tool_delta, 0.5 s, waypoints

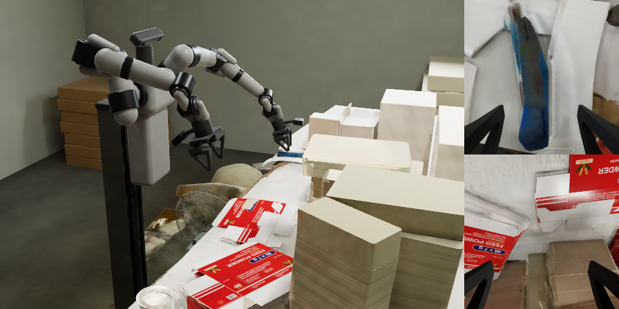R -54 567 1496, 30 95 -2, 37 -10 92, 85. L 252 787 2262, 41 91 -10, -23 0 -97, 67. Camera 841, 0 34 94, 100 0 0

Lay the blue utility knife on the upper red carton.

R500500500500500500502 L504494543502501496501
